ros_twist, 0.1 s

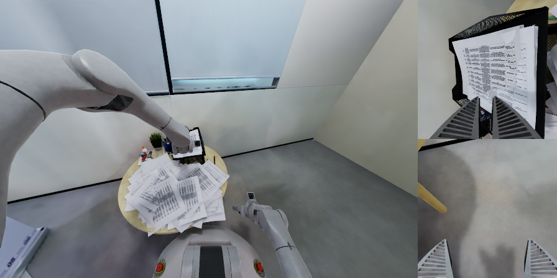R 425 -227 -89, 49 0 -87, -2 -100 -1, 119. L 708 186 236, 78 18 -59, -58 -13 -81, 19. Base. Camera 47 24 756, 82 -2 -58, -1 -100 2

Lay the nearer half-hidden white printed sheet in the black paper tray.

right_twist: {linear: {x: 0.000, y: 0.000, z: 0.000}, angular: {x: 0.00, y: 0.00, z: 0.00}}
right_gripper: {position: 0.119}
left_twist: {linear: {x: -0.049, y: -0.009, z: 0.035}, angular: {x: 0.00, y: 0.00, z: 0.00}}
left_gripper: {position: 0.020}
cmd_vel: {linear: {x: 0.000, y: 0.000}, angular: {z: 0.00}}
